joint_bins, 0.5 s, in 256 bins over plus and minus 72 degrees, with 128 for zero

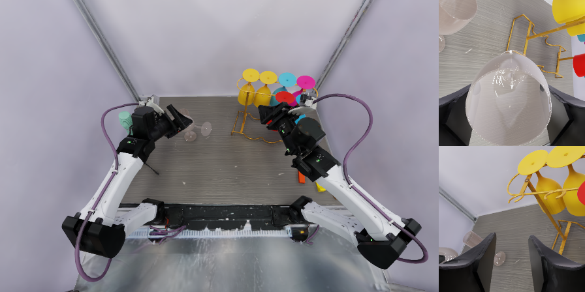R joints 35 53 54 1 21 30, 309 -143 380, 97 24 4, 22 -83 -52, 39. L joints -12 62 58 -22 12 -41, 324 175 278, 81 -39 -43, -1 -75 66, 67. Camera -112 13 855, 49 2 -87, 0 -100 -3

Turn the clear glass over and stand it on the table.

106 113 119 123 118 94 115 124 141 132 112 112 171 78
